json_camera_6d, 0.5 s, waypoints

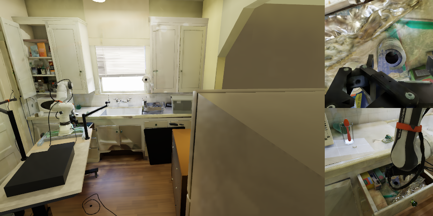R -1384 281 2381, 0 96 29, -97 -8 24, 78. Camera 1070, 0 -95 -30
{"arm": {"position": [-1.384, 0.281, 2.381], "rotation": [-0.253, 0.283, -0.925, -0.968, -0.078, 0.240], "gripper": 0.078}}

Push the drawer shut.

{"arm": {"position": [-1.388, 0.260, 2.346], "rotation": [-0.268, 0.289, -0.919, -0.964, -0.083, 0.255], "gripper": 0.078}}
